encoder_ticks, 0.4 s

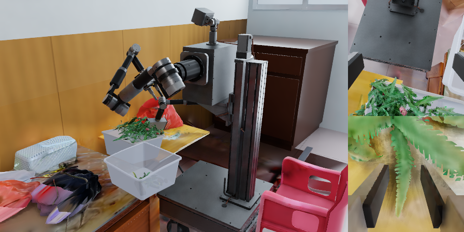R joints 135 -86 -146 -64 16 74 73, 557 -128 -14, 45 -5 -89, -39 -91 -15, 24. L joints -142 -89 145 -104 -96 118 66, 284 107 391, -59 -11 -80, -21 98 2, 70. Camera -795 1445 896, 55 -76 -34, -81 -59 0
3584,1072,389,1322,2235,2887,2878,24,435,1039,3693,869,959,3395,2801,70

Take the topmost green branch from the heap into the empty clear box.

3579,1068,401,1324,2231,2891,2870,0,435,1039,3693,869,959,3395,2801,70
